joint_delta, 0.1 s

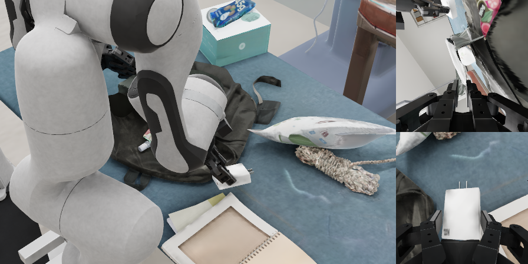R joints 16 1 -3 -158 -101 160 88, 389 -168 81, 46 -25 -85, -41 -91 4, 53. L joints 5 20 17 -148 -94 95 -126, 443 181 135, 43 -89 -16, 28 30 -91, 11. Camera -249 -767 999, 50 54 -68, 73 -68 0

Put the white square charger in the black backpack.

R523493524498451516545460 L500500500500500500500489
